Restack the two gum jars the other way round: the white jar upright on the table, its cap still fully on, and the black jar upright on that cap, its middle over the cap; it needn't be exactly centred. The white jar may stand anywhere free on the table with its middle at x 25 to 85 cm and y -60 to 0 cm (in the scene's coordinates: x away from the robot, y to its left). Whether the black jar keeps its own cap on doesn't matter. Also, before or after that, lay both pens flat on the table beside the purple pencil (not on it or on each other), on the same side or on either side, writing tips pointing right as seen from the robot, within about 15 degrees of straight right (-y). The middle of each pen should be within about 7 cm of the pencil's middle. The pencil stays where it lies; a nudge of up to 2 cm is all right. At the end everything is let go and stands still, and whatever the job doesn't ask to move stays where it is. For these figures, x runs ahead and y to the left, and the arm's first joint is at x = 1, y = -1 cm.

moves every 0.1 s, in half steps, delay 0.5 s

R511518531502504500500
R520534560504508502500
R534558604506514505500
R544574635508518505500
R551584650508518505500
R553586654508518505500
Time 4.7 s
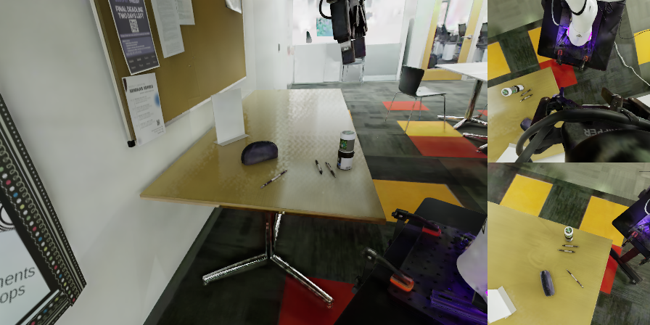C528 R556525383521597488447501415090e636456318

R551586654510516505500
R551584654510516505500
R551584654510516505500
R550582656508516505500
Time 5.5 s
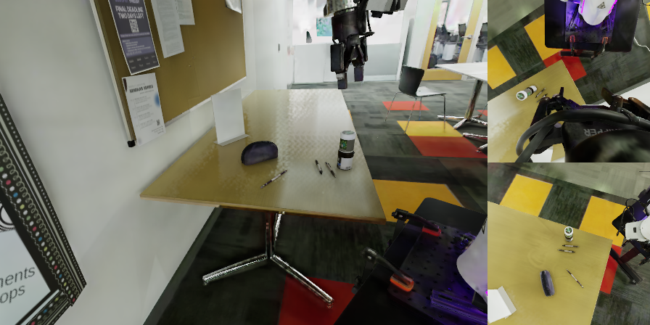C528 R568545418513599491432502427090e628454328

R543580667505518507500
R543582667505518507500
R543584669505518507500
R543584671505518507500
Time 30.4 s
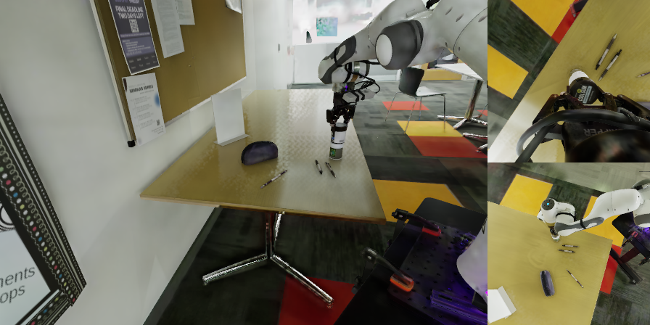C528 R599614527500600500409500458064e604515411

hold
hold
hold
hold
hold
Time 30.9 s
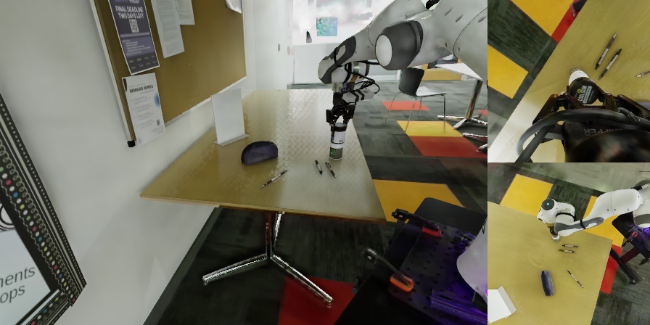C528 R598614528500600500409500458064e604515411

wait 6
R500500496500500500526
R500498496500500500526
R500498496500500500526
R500496498500500500519
R502458500500500500509
R502422500
R492420461500524500500
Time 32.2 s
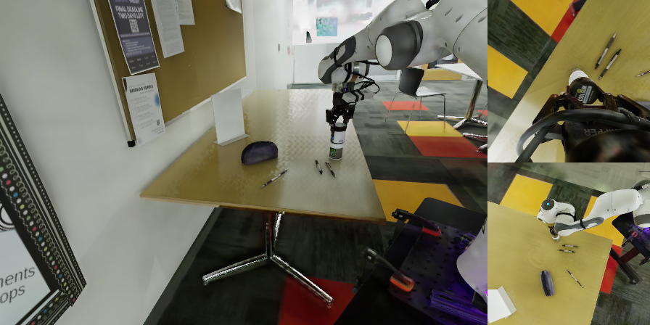C528 R598614527500600500409500458068e604515411

R482432420500546500500
R464490382498564500500
R448540364500572498500
R432586374500562498460
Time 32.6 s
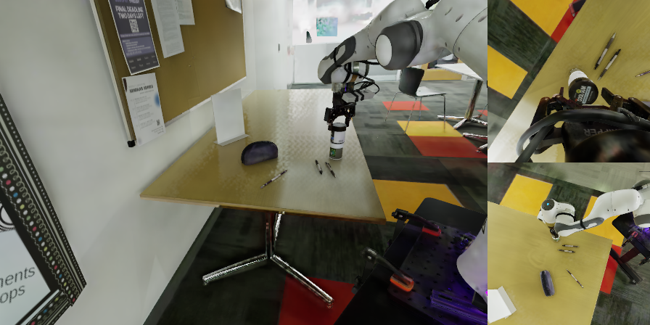C528 R598613527500600500409500458090e604514411

R422612396500550498460
R418618435502532498460
R416616471504520498460
R430596501504510498462
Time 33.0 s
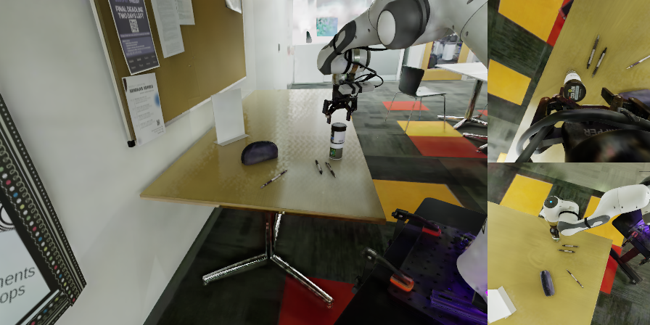C528 R594605520499600500402499478090e600503406

R442582516506506501472
R463554526506504501482
R479530532506502501492
R489514533
